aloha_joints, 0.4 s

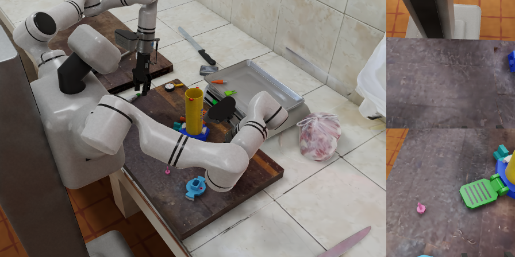R joints 36 71 -108 -76 -77 -88 99, 309 -182 114, -11 51 -86, 98 22 0, 46. L joints -62 -73 114 81 84 109 -55, 273 185 154, -25 -11 -96, -9 99 -9, 38. Camera -221 -833 1010, 42 60 -68, 82 -58 0
[-1.075, -1.277, 1.989, 1.414, 1.470, 1.894, -0.957, 0.62, 0.633, 1.232, -1.881, -1.319, -1.343, -1.535, 1.735, 0.74]

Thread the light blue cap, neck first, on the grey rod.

[-1.017, -1.271, 2.086, 1.246, 1.460, 1.885, -0.797, 0.61, 0.623, 1.185, -1.911, -1.416, -1.401, -1.553, 1.707, 0.74]
